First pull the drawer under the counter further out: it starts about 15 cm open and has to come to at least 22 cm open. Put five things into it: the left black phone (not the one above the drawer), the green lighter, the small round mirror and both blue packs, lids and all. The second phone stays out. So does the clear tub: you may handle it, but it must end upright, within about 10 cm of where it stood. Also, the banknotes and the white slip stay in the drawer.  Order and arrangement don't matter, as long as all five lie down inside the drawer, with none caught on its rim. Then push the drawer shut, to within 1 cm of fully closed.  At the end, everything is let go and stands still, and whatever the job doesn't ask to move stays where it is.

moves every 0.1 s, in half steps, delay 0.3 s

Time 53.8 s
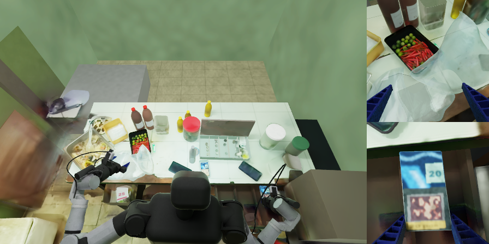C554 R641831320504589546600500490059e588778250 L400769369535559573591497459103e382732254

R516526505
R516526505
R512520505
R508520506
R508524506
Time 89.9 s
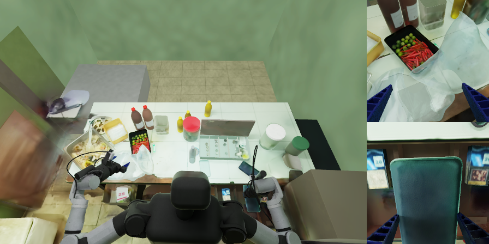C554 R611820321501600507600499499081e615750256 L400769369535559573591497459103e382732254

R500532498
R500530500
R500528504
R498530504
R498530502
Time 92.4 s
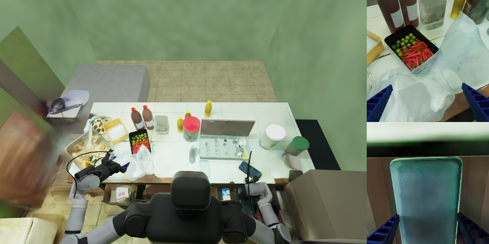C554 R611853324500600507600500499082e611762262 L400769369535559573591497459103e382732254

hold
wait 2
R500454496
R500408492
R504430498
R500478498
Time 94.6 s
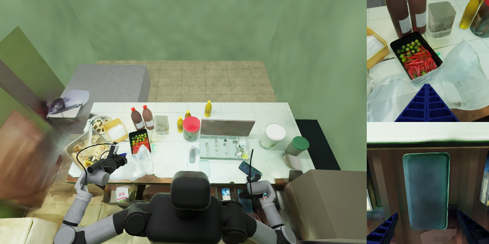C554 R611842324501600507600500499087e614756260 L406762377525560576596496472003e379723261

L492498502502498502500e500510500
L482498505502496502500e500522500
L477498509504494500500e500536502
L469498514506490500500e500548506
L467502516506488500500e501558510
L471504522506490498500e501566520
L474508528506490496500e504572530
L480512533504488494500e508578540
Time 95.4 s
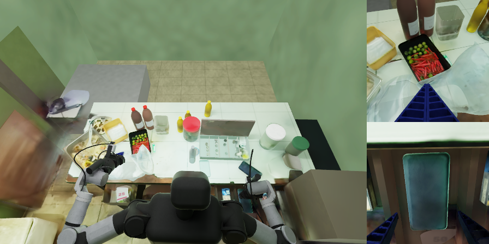C554 R611842324501600507600500499087e614756260 L401762379520558579597498477003e379730262

L492514541504490492500e511580553
L505514550504492492500e518580565
L519516555502494492500e523578577
L536514562501496490500e529572586
L552508567501498490500e536562596
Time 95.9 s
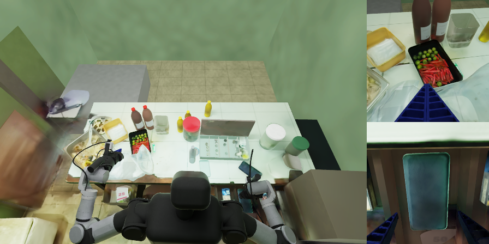C554 R611842324501600507600500499087e614756260 L396765387514554583599495487003e381749271

L566502570500502492500e542550602
L578492571500504494500e547538607
L586484569500504494500e552526605
L594476562500506496500e554516601
L594470556500508500500e556504595
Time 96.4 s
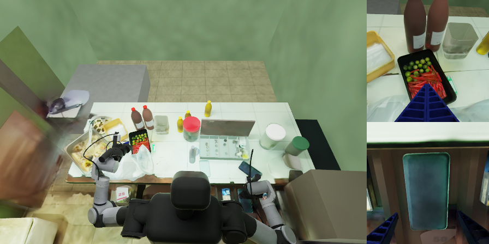C554 R611842324501600507600500499087e614756260 L406767403515553583599488489003e390764294

L591464549502508502500e553496585
L585462541502506502500e551490575
L574464532502506502500e546486563
L561468522e537486550
L545476515500502502500e528486536
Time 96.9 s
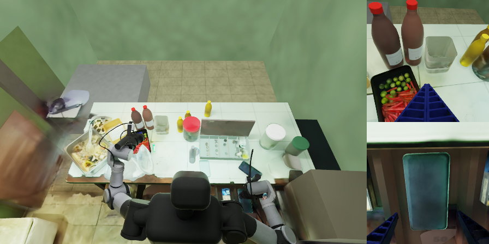C554 R611842324501600507600500499087e614756260 L428761417520553583598487485003e403767317

L527484508e517490523
L510494503e509496509
hold
hold
hold
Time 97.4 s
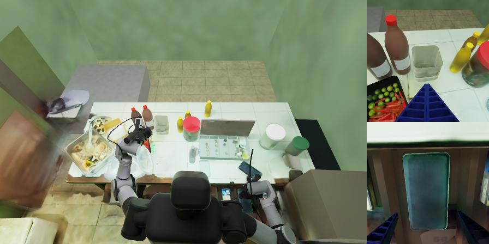C554 R611842324501600507600500499087e614756260 L440754422521552583598489482003e410764327

hold
L506504502e502500502
L516512503496500498500e504498504
L534524504490500493500e507496510
L550536505485500491500e511492513
L564550504481500489500e515492517
L574560501475498487500e517490521
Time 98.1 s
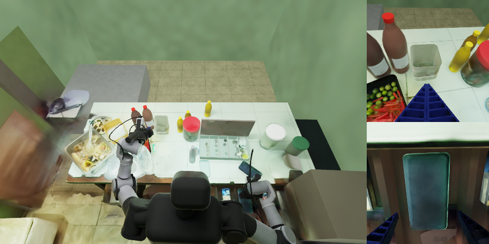C554 R611842324501600507600500499087e614756260 L442756422521554581598487483003e411764328

L578570497471496490500e519486523
L580580493469494492500e522484525
L577590487468490494500e524484525
L571594482468484496500e526482524
L559598476468480500500e528480524
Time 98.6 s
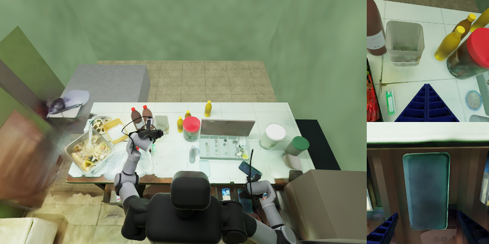C554 R611842324501600507600500499087e614756260 L459771422525568569596474491003e415761333

L544602473468476504500e528478524
L526602472471472510500e530476524
L506598474475468514500e530476524
L489592477479464517500e527476522
L469584482485462519500e527476520
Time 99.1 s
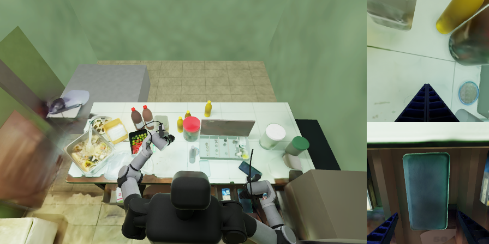C554 R611842324501600507600500499087e614756260 L473796417514585551595474518003e422756339

L453572487491460523500e525476517
L437560492497458524500e523478517
L430546498501460524500e523478515
L420532505507462524500e519478513
L419518511511462523500e519478511
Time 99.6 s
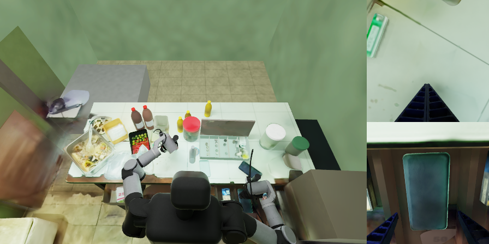C554 R611842324501600507600500499087e614756260 L467817412484591538584492553003e428750344

L421508513513466521500e517480509
L427498516515470519500e514484507
L437494514515476515500e510486505
L449490513513482513500e508488506
L461490510509486509500e506490504
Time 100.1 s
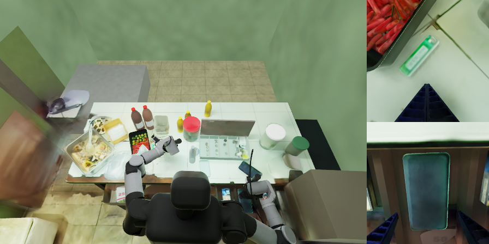C554 R611842324501600507600500499087e614756260 L447823413454582535562501578003e433745347

L476494507506492506500e504494502
L494498502e500498500
hold
hold
hold
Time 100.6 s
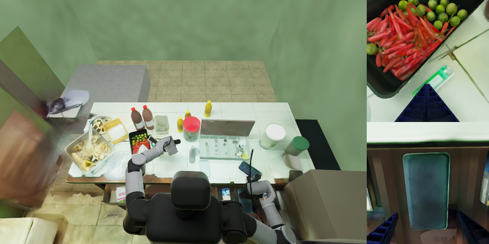C554 R611842324501600507600500499087e614756260 L437821416443574535551499586003e435743348

hold
L500508504
L500516506
L500520506
L498516504
L498512502
L498510500
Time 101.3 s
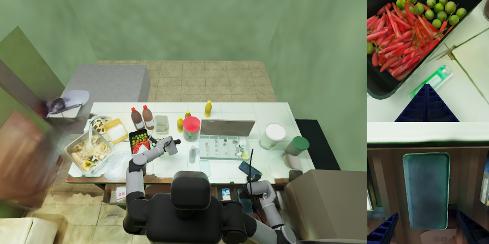C554 R611842324501600507600500499087e614756260 L437823417443574535551498586003e436744348

L498510500
L498512500
L500512500
L500508500
L500504500
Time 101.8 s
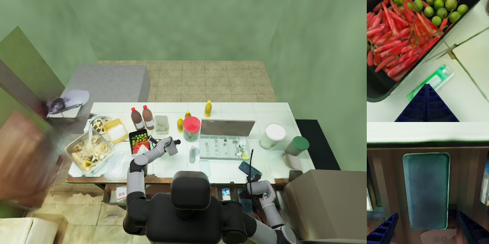C554 R611842324501600507600500499087e614756260 L437825417443574535551498586002e437745348

hold
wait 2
L500504500
L500506498
L508506494496502496500
L517506487494504492500
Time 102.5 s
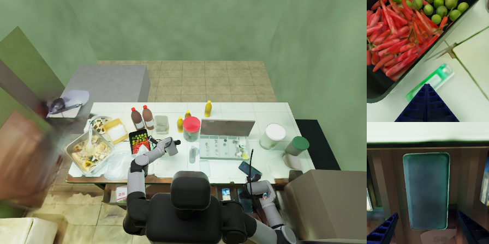C554 R611842324501600507600500499087e614756260 L437826418443574535551498586002e438746347

L525506482493504490500
L527506480493504490500
L527506480493504490500
L525506480491504491500
L525506480491504491500
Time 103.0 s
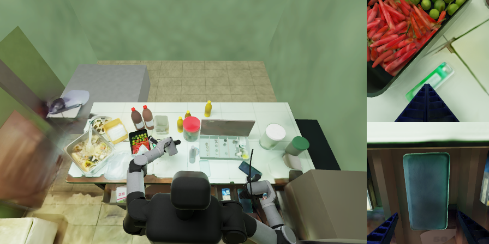C554 R611842324501600507600500499087e614756260 L439826416446577535553499585002e436745347

L525506480491502491500
L527506480491504491500
L527506480493504490500
L527506480493504490500
L525506480491504491500
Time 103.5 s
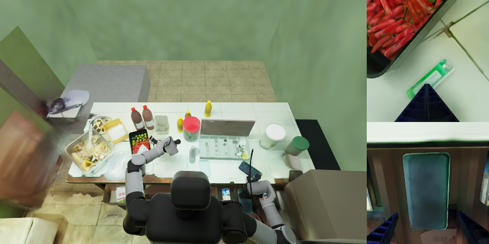C554 R611842324500600507600500499087e614756260 L444826413453582533556499583002e434744347

L525506478491504491500
L527506478493504490500
L525506480494504492500
L521506483494502492500
L517506485494502494500
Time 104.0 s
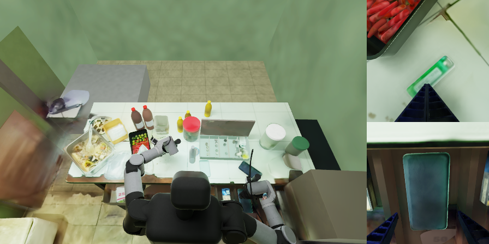C554 R611842324500600507600500499087e614756260 L450826410460586530559499581002e432743347

L511506487496502496500
L511506489496502496500
L511506487496502496500
L513506487494502494500
L513506487494502494500
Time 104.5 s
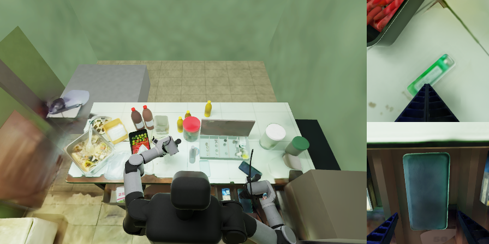C554 R611842324500600507600500499087e614756260 L453826408463588529561499579002e432743347

L511506487496500496500
L507506490
L506506492
L506506492
L506506492
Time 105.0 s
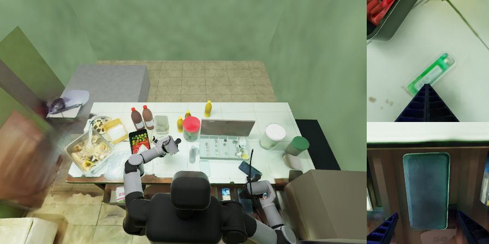C554 R611842324500600507600500499087e614756260 L455826407466590527562500579002e431743347

L504506492
L504506492
L504506492
L504506492
L502498496
L500490500
L492490506496516496500
L485492515498530496500
L483498517498536496500
L487500515496538496500
L489502509498520498500
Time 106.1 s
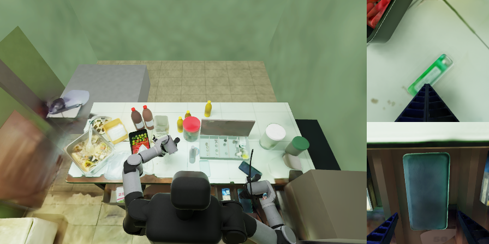C554 R611842324500600507600500499087e614756260 L455825407469591528568500573002e429742347

L496506502
L502508498
L500508500
L508506494498496498500
L515506485496490496500
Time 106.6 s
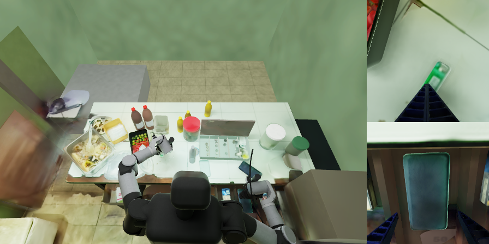C554 R611842324500600507600500499087e614756260 L452826410477592532581500559002e423741346

L523504479494488494500
L525504476494490492500
L525506476494490492500
L525506476494490494500
L525504476494488494500
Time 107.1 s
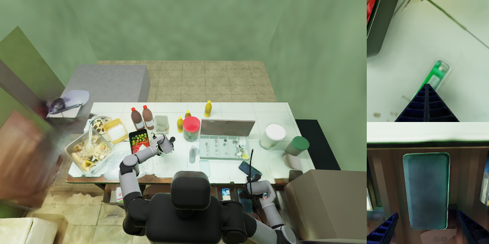C554 R611842324500600507600500499087e614756260 L455826408477593529577499564002e425742346

L525504476492488494500
L525506476492490494500
L525504476494490494500
L525504476494490494500
L525506476494490494500
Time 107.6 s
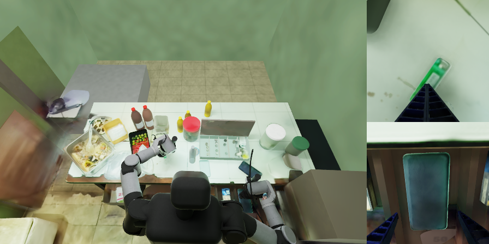C554 R611842324500600507600500499087e614756260 L460826404479595523571498571002e427742347

L525506476494488492500
L524506474492488493500
L522506475492490494500
L523504477494490494500
L524504474494490494500
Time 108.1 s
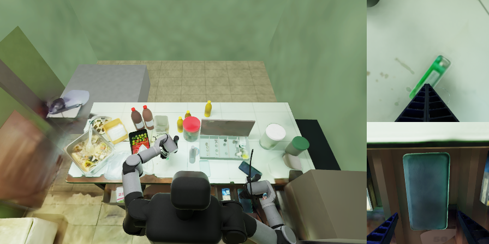C554 R611842324500600507600500499087e614756260 L465826400482597518563498578002e429743347

L524506474494490494500
L523506477494490494500
L519506479494492494500
L515506481494494496500
L509504485496496498500
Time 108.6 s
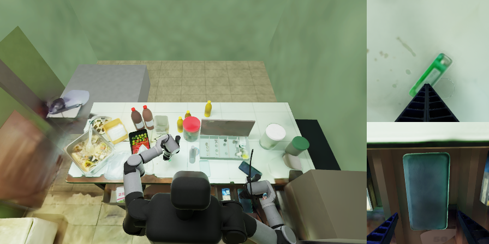C554 R611842324500600507600500499087e614756260 L470826396485598513555498583002e431744347

L509504485496496498500
L511504485496496498500
L511506485496496496500
L511506485496496496500
L511504485496496496500
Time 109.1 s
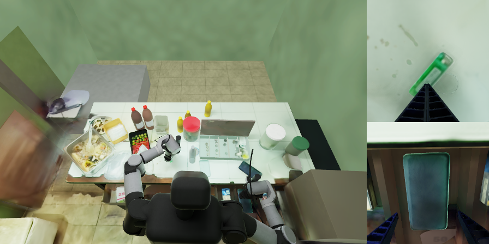C554 R611842324500600507600500499087e614756260 L473826394486599510551498586002e432744347

L509504485
L505506490
L504504492
L502504492
L502504492
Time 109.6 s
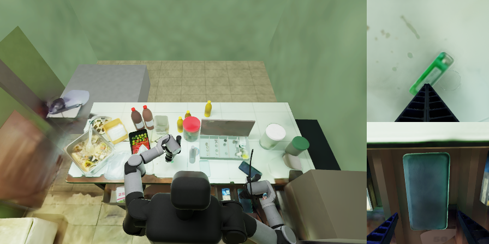C554 R611842324500600507600500499087e614756260 L474827393488599508549498587002e432744347

L502504492
L502504492
L502504492
L502488496
L500472500
L515448541503510488500
L533432580509520475500
L538426598512520471500
L540428594510518471500
L523458557505510482500
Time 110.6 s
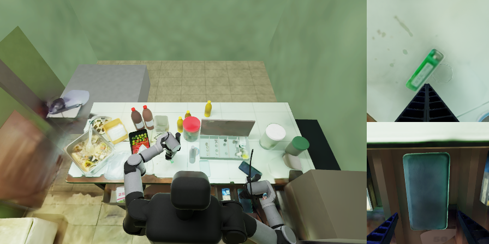C554 R611842324500600507600500499087e614756260 L477820397494599509554496584002e433742348

L505484520502500494500
hold
hold
hold
L508502498500502498500e498500500
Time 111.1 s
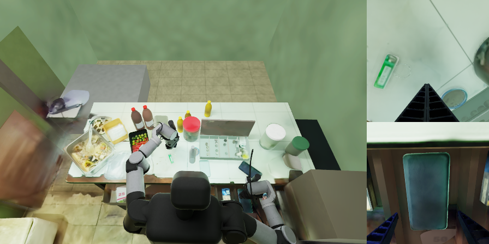C554 R611842324500600507600500499087e614756260 L482810412511598514561482577002e437737350

L525512488497510490500e502504500
L547524479495522482500e504508500
L565534474495528476500e510512499
L577538473498530472500e514516499
L579536477502528468500e512518497
L575532485506524466500e512518497
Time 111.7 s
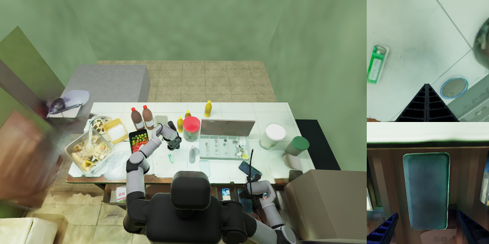C554 R611842324500600507600500499087e614756260 L490813408522597510568477570002e438738349

L568526498510520467500e514518497
L555520511514514471500e516516497
L541516522517508477500e512514497
L528514526517504483500e510514497
L517510523515500487500e506510498
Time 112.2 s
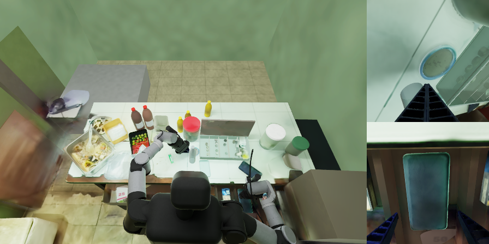C554 R611842324500600507600500499087e614756260 L511819405552585506571452551002e441742349

L507508516510498493500e500506498
L498506506e502502500
hold
hold
hold
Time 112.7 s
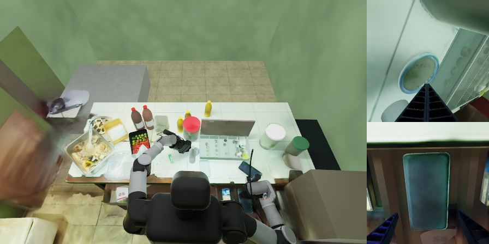C554 R611842324500600507600500499087e614756260 L517822409563576514566438543002e443745348

hold
L502508502
L502516500
L500518498
L500514500
L500510500
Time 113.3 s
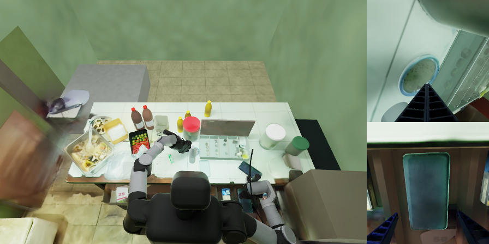C554 R611842324500600507600500499087e614756260 L517823410563576515566438542002e444745348

L500508500
L500510500
L500510498
L500510498
L500506498
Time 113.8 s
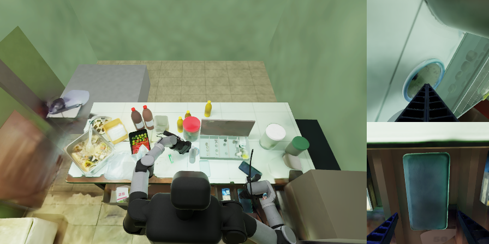C554 R611842324500600507600500499087e614756260 L517826410563576515566438542002e446747347

L498504496
L498504496
L498504496
L498504498
L498504498
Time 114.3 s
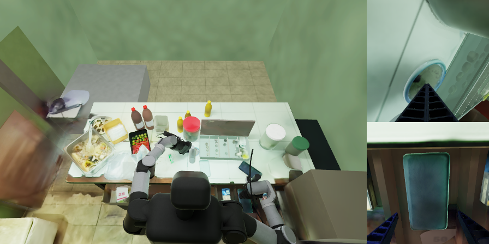C554 R611842324500600507600500499087e614756260 L518827410563576515565437542002e448748347

L498504498
L498504498
L498504498
L488504499498500506500
L478504499499500510500
L470504500499502512500
L468504502499500512500
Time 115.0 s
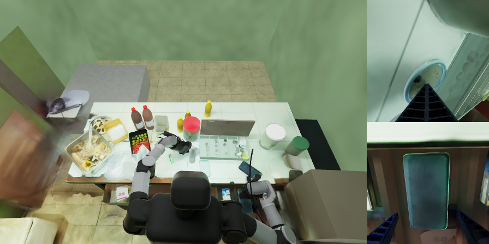C554 R611842324500600507600500499087e614756260 L518827410563576515565438543001e448748347

L470504502499500514500
L470504502499500514505
L470504502499500512505
L468504502499500512500
L468504500499500514500
